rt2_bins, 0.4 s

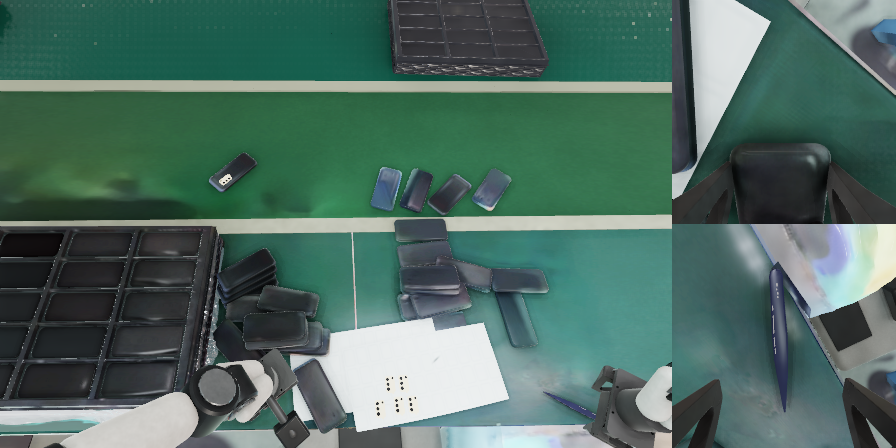R 165 -335 55, 0 0 -100, -86 52 0, 70. L 223 238 13, -2 0 -100, -59 81 1, 53. Camera 187 128 754, 45 -3 -89, -4 -100 2

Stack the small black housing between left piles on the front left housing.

0 128 128 128 128 128 128 58 93 110 128 128 127 125 137
